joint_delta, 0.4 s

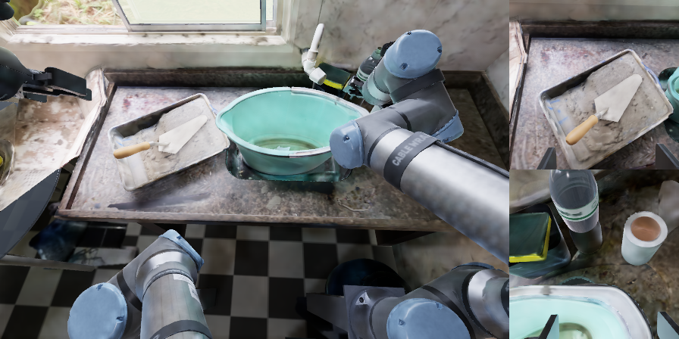R joints -64 -88 -121 -40 70 51, 559 -291 192, 44 -16 -88, -48 -87 -8, 87. L joints -43 -54 -111 -86 69 41, 376 373 403, 47 -2 -88, 2 -100 3, 87. Camera 68 -2 743, 43 4 -90, 4 -100 -3

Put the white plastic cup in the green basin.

R323357544627607189501
